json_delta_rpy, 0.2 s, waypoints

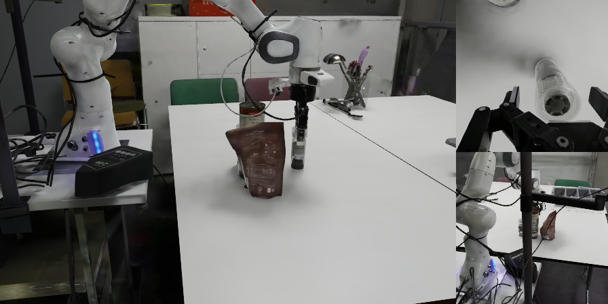R 622 -157 104, -1 0 -100, 26 97 -1, 87. Camera 246 -1190 465, 14 92 -36, 99 -15 -1

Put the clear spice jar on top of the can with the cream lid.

{"arm": {"position": {"x": -0.1, "y": -0.2, "z": 0.0}, "grip": 0.54}}
